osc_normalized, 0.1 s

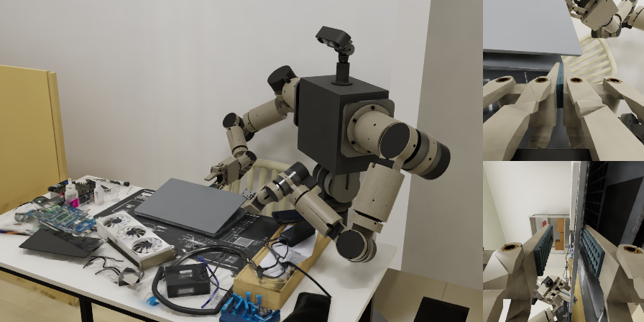R 427 -140 79, 75 66 -1, 0 0 -100, 32. L 344 45 63, -9 -86 -51, -74 -28 61, 0. Camera 948 1613 831, -32 -88 -34, -94 34 0

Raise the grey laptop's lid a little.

[0.003, 0.003, 0.018, 0.000, 0.000, 0.000, 0.18, 0.000, 0.000, 0.000, 0.000, 0.000, 0.000, 1.00]
